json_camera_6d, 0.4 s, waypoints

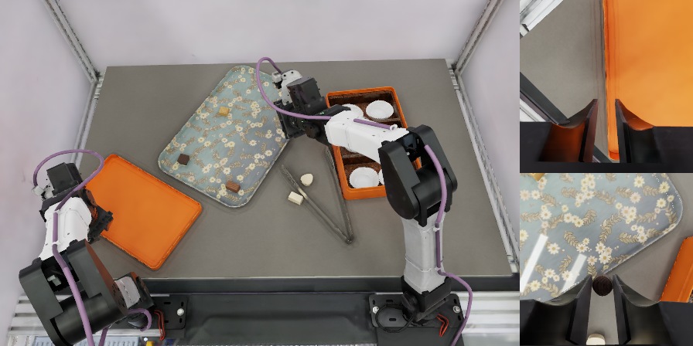R 78 -127 1061, -30 -23 93, 89 -41 18, 27. L -393 142 967, -31 27 91, 54 -74 40, 23. Camera 951, -4 -49 -87
{"right": {"position": [0.078, -0.127, 1.061], "rotation": [-0.334, -0.885, -0.324, 0.895, -0.406, 0.185], "gripper": 0.027}, "left": {"position": [-0.393, 0.142, 0.967], "rotation": [-0.780, -0.621, -0.084, 0.543, -0.737, 0.403], "gripper": 0.023}}

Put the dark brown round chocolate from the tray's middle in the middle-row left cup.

{"right": {"position": [0.254, -0.129, 1.035], "rotation": [-0.272, -0.921, -0.279, 0.937, -0.319, 0.141], "gripper": 0.020}, "left": {"position": [-0.392, 0.142, 0.967], "rotation": [-0.779, -0.621, -0.084, 0.543, -0.737, 0.403], "gripper": 0.022}}
